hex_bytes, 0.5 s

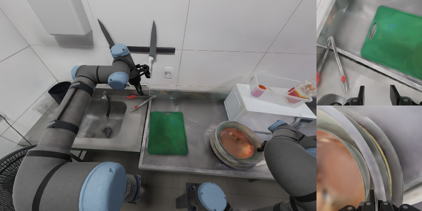R 686 800 300, -39 90 21, 78 44 -44, 6. L -110 530 578, 18 96 21, 35 14 -92, 40. Camera 938, 0 76 65, 100 0 0

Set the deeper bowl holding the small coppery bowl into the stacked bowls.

8017FB5777F08077FE8BB8008008008008008008A9
